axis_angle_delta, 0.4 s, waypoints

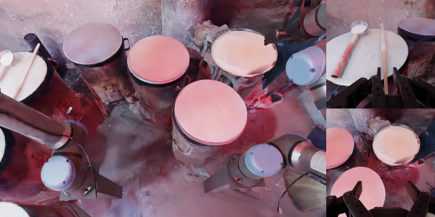R 377 -448 1203, 50 1 -86, 0 -100 -1, 87. L 386 776 881, 89 -8 -46, -9 -100 0, 26. Camera -145 7 1715, 47 -3 -88, -6 -100 0

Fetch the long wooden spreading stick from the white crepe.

left position: 0.6 0.0 -4.9; rotation: 0.13 -0.69 0.72 0.9; gripper: 2.6
